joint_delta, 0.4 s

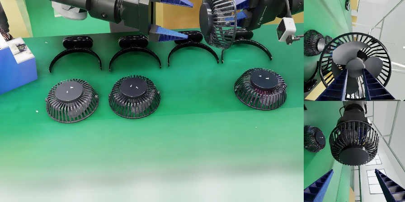R joints -16 -14 24 -103 -85 40 121, 389 111 237, 32 94 -7, 17 2 98, 94. L joints -11 43 4 -77 130 79 84, 381 195 237, 35 -93 -6, 21 1 98, 33. Camera 972 -6 624, -67 4 -75, 7 100 -1

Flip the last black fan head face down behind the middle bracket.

R466500567515530431538501 L500500500500500500500481
